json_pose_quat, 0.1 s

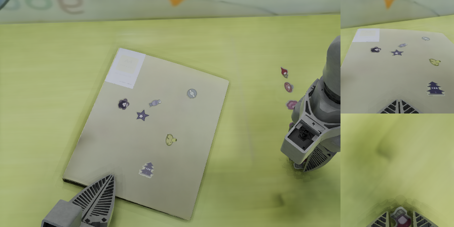R 386 -212 30, 1 -1 -100, 75 67 0, 23. L 362 147 28, 83 -37 -42, -41 -91 0, 0. Camera 34 55 817, 51 -3 -86, -6 -100 0
{"right": {"position": [0.386, -0.212, 0.030], "rotation": [0.004, 0.408, 0.913, -0.001], "gripper": 0.023}, "left": {"position": [0.362, 0.147, 0.028], "rotation": [0.111, 0.824, -0.176, 0.527], "gripper": 0.000}}

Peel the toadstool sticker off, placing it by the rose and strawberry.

{"right": {"position": [0.384, -0.223, 0.024], "rotation": [-0.001, 0.404, 0.915, 0.001], "gripper": 0.019}, "left": {"rotation": [0.111, 0.824, -0.177, 0.527]}}
